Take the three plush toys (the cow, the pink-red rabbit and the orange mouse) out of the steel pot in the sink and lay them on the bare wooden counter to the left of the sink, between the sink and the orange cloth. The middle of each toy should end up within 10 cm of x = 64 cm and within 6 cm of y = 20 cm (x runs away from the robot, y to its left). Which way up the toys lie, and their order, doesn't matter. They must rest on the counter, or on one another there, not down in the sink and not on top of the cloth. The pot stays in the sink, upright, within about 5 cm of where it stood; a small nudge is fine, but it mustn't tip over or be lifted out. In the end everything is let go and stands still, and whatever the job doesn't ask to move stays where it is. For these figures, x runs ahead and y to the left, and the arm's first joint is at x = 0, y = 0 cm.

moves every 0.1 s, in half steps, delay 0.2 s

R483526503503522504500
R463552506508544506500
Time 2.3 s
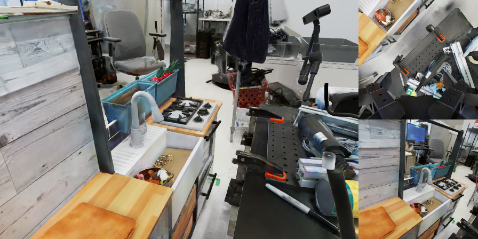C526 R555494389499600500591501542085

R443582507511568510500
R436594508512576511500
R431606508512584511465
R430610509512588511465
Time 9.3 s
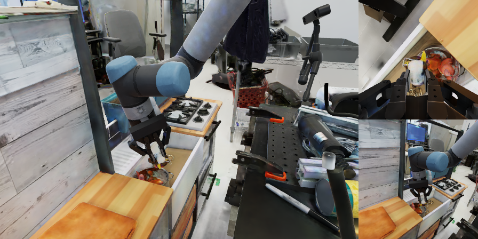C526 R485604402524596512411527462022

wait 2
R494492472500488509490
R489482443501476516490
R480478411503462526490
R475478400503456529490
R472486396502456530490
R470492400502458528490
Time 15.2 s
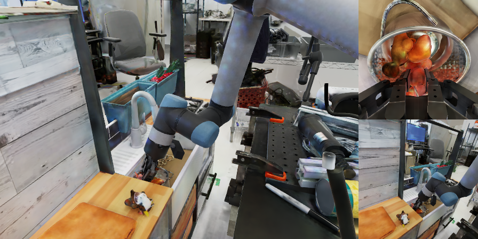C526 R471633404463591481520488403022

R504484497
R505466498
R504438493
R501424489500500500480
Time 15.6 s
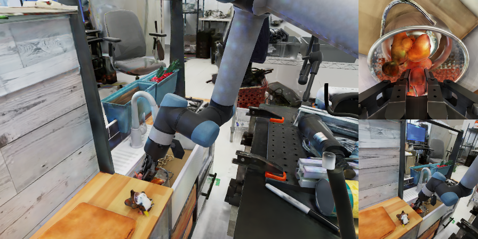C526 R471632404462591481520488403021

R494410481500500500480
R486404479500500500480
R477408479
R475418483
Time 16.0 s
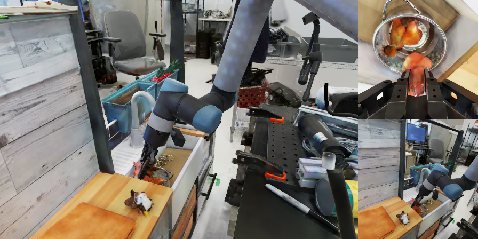C526 R471618402463591480520487403020

R483452489
R492476494
R498496499
R498496499
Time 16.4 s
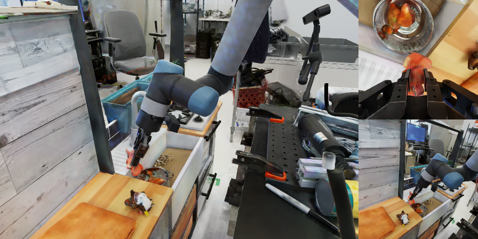C526 R467606399463591480520487403020

R498496499
R498496499
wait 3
R492484480500508500490
R485468459500516500490
R465468437500524500490
R450480430500528500490
R442492428500528500490
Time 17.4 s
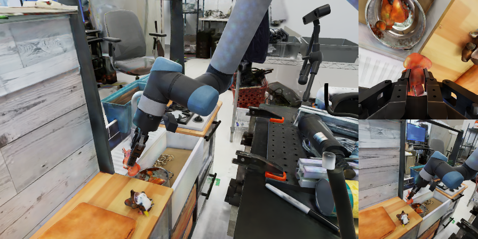C526 R466603396462591482516487402020

R447500433500526500490
R453510442500522500490
R459518448500520500490
R471528460500512500490
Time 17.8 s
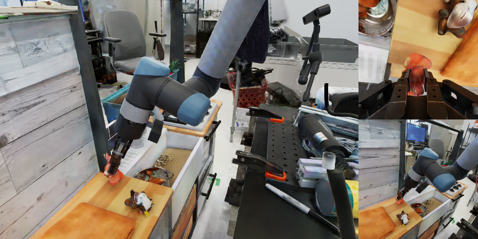C526 R456600383459591489499488401019

R480534469500506500490
R489534481
R494530486
R499520493
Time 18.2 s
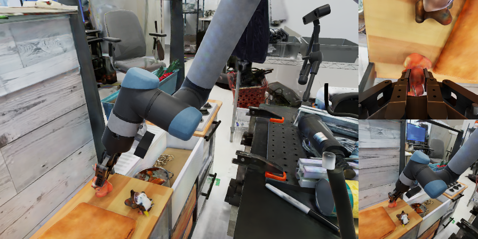C526 R450604375458591493490488401019

R499512497
R500506500499500497524
R500506500499500497524
R503506499500500500524
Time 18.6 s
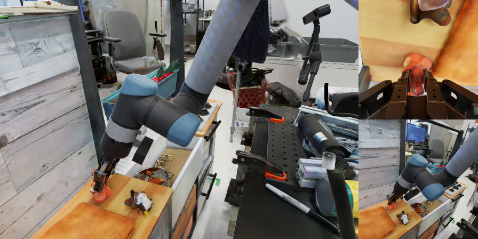C526 R449606374458591493490488401019

R501504498500500500516
hold
hold
hold
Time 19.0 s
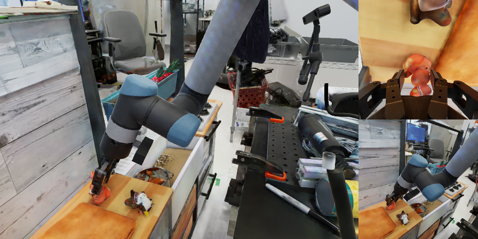C526 R449607374459591493490488401043

hold
R508480502
R512460504
R529442522501500498500
R542438537502498496500
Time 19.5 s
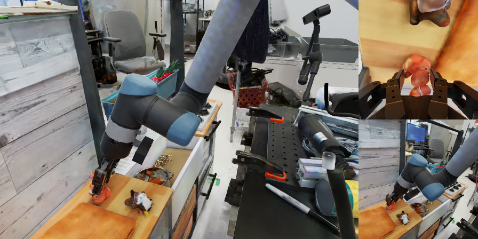C526 R450605373459591493490488401043

R565458567505496487500
R575478583506492476500
R583508592506490470500
R583520585506490471500
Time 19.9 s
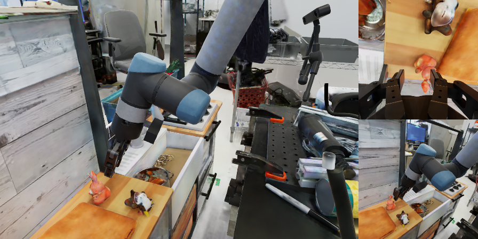C526 R459597381465593494491490401043

R573542568506490476500
R565552553506492479500
R553556538505492480500
R546554532505494482500
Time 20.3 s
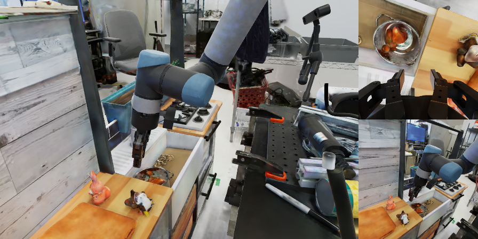C526 R473603395482598495495495400043

R535544524501496489500
R529538522
R516520513
R508510506
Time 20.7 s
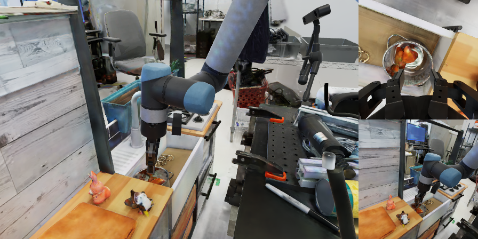C526 R481612401492600497498497400043

hold
hold
R499524502502500501500
R496546503503500504500
R496564512502500505500
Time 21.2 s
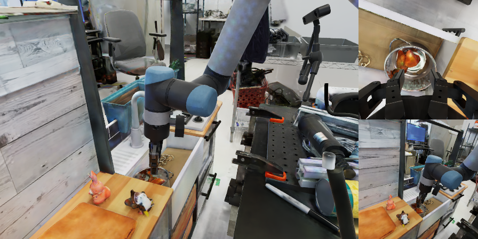C526 R483614402492600497498497400043

R496566521502500505500
R496560521
R495552513
R495538506
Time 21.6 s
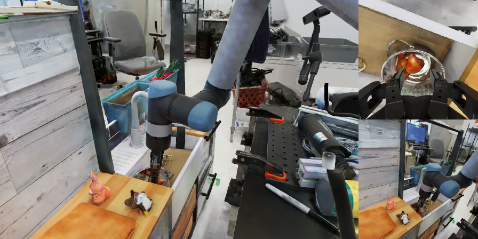C526 R482624403489599498499498400043

R495530504
R496516503500500500460
R498508504500500500460
R499502502500500500460
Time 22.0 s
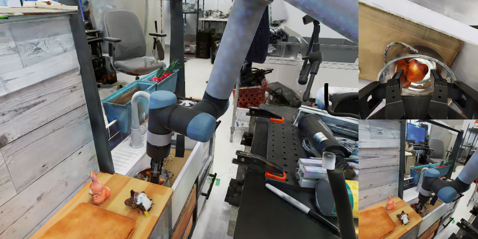C526 R482632405489599499499498400043

R499500502500500500472
R500500500500500500481
R500500500500500500480
R500500500500500500480
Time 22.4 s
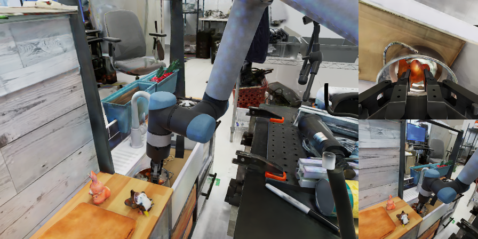C526 R482633405489599499499498400020

hold
R500482500
R501464498
R504438493
R505424487
R501408480
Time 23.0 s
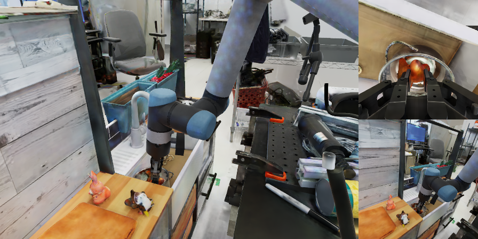C526 R482630405489599498499498400020

R497402476
R487408478
R481418479
R484450487
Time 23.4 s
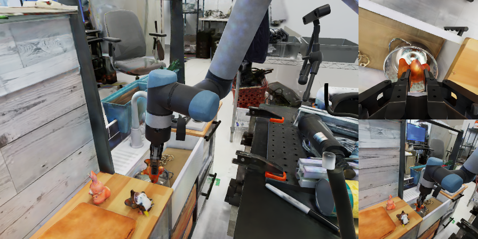C526 R482614401489599498499498400020

R491474495
R497492501
R497494501
R498496499
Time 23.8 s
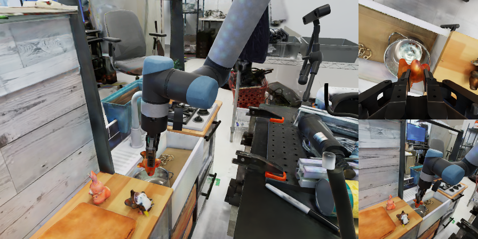C526 R481606399489599498499498400019

hold
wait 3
R482486478502496501490
R464474457502492501490
R445470432500488500490
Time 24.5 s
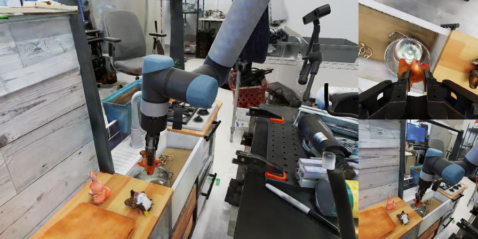C526 R480606399489599498499498400019

R442476424500488500490
R445490423500488500490
R453502429500488500490
R465522444498492499490
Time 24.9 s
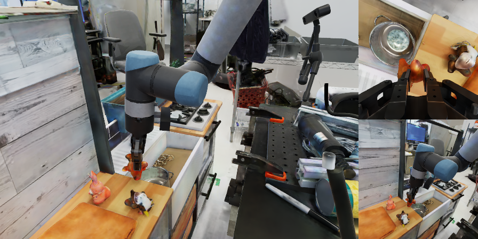C526 R471601387489599498506499400019

R475532456498494499490
R487536473
R491534482
R497522492
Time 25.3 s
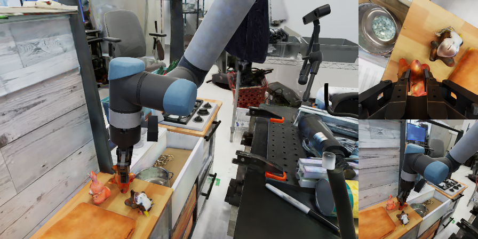C526 R465604377489599497511499401019

R500514496
R501506498500500500524
R501506498500500500524
R503506499500500500524
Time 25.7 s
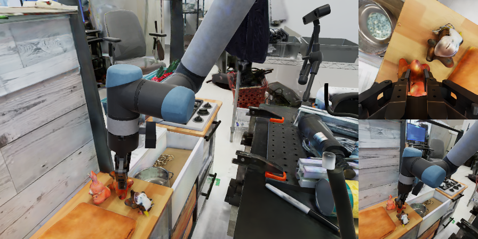C526 R464606376489599497511499401019

R504506497501500498517
R503504499
hold
hold
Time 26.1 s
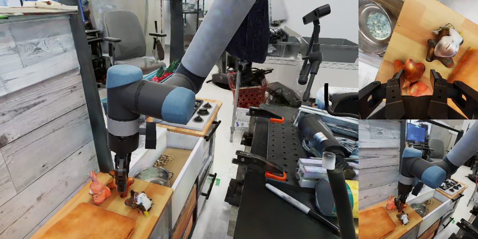C526 R464607376489599498511499401043

R502480501
R504460502
R512432504499516497500
R520422505499532493500
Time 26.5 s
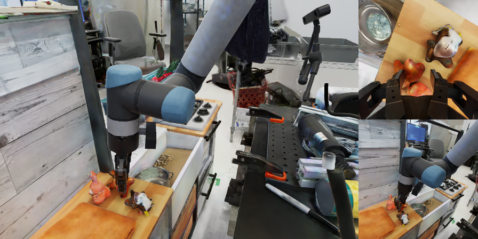C526 R464605376489599498511499401044

R535418511499552488500
R546426515500560487500
R553438516499558488500
R550448516499552488500
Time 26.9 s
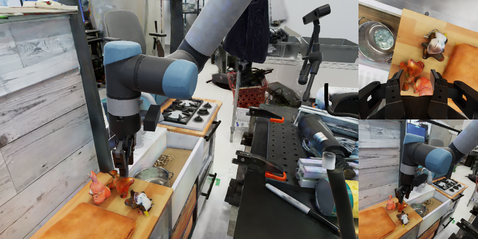C526 R468594376493600499494498400044

R530468511501530494500
R511482505501514498500
R499494502
R499494502
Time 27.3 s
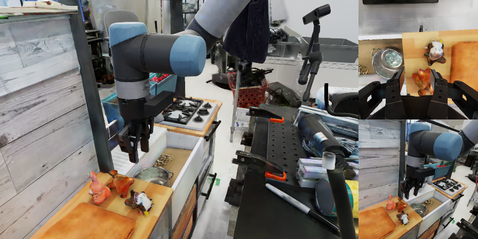C526 R476585379501600499462499408044

R499494502
R499494502
R499496502
hold
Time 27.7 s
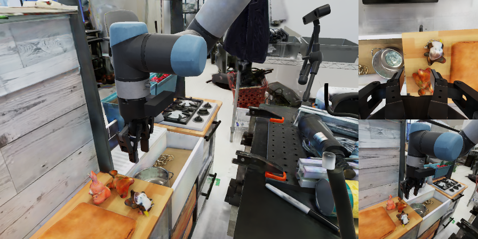C526 R476585379500600499461499408044

hold
hold
hold
hold
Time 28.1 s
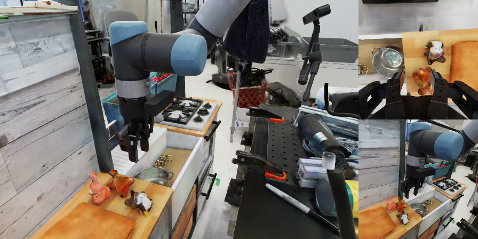C526 R476585379500600499461499408044

hold
hold
hold
hold
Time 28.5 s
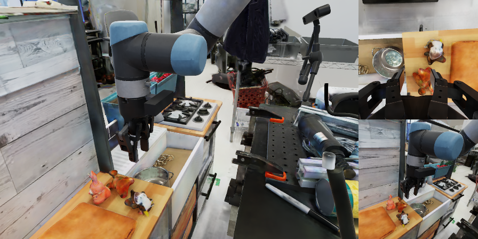C526 R476585379500600499461499408044

hold
hold
hold
hold
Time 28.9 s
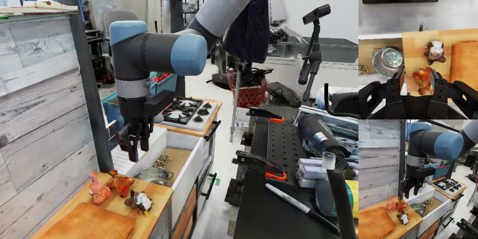C526 R476585379500600499461499408044

done
